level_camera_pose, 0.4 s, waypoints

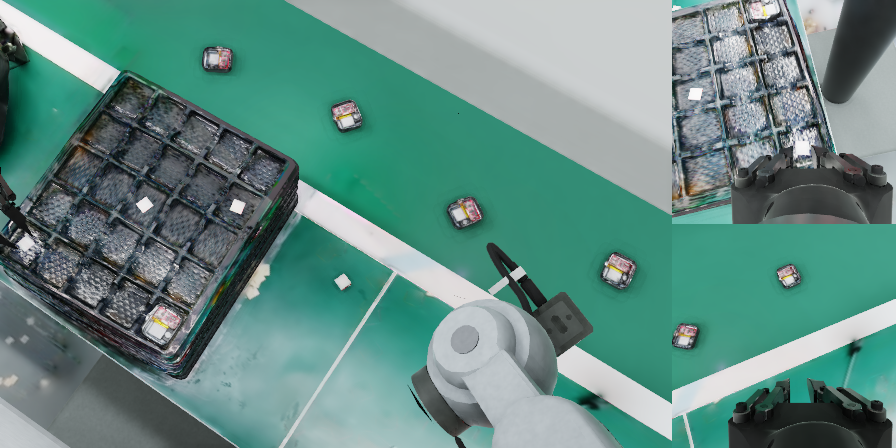R 211 863 151, 30 93 21, 58 0 -82, 22. L -379 858 285, 28 93 -23, -68 2 -73, 22. Camera 973, 0 94 33, 100 0 0
R553716288530593521558500418022 L405714321528593477432502427022

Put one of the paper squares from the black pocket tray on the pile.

R553716288530593521558500418023 L405716321528593477432502427023
